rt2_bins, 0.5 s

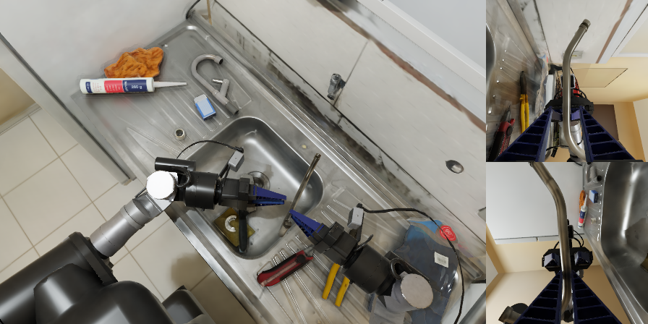R 395 74 161, -9 100 -2, -6 -2 -100, 13. L 398 118 160, 70 -71 -1, 2 0 100, 39. Camera 197 30 925, 24 27 -93, 75 -67 0

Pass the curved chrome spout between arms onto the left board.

0 128 128 128 128 128 128 255 140 115 128 128 128 128 161
